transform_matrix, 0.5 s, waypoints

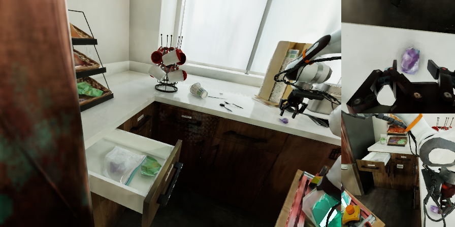R 263 -515 45, -1 2 -100, 85 53 0, 64. Camera 152 653 389, 61 -67 -42, -69 -71 12
matrix: -0.531 0.847 -0.010 0.263 0.847 0.531 0.019 -0.515 0.021 0.002 -1.000 0.045; gripper: 0.064

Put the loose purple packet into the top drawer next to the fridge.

matrix: -0.544 0.839 -0.004 0.267 0.839 0.544 0.002 -0.521 0.004 -0.002 -1.000 0.012
